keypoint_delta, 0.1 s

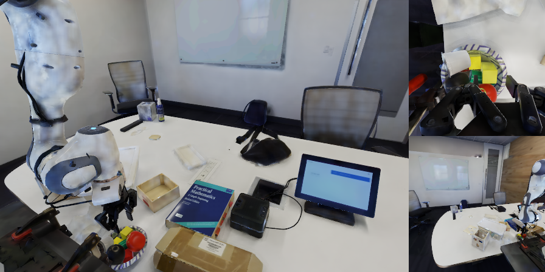R -281 553 457, 0 100 0, 49 0 87, 51. Camera 647, -1 46 89, 100 3 0

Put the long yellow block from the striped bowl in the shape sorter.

R503524503498499496502500504
